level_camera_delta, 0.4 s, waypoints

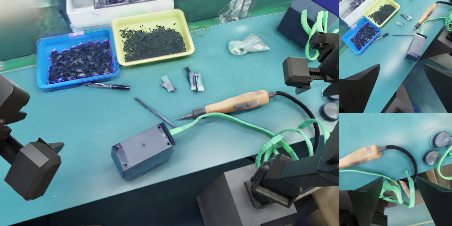R 337 540 279, -2 100 -4, 100 2 -8, 60. L -198 381 127, 29 87 39, 80 0 -59, 79. Camera 683, 1 92 38, 100 -1 0

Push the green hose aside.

R450521520499556498499 L500500500500500500499
